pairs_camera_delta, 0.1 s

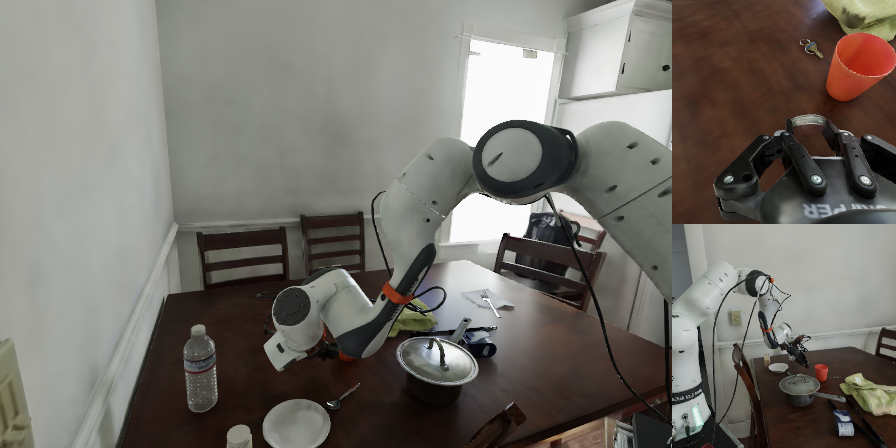R -53 341 865, 7 56 82, 99 7 -14, 43. Camera 581, 3 -98 -22

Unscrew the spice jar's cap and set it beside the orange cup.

position x=+2 y=+26 z=+11 rotation rx=+1.1 ry=+0.4 rz=-1.5 grip=-40
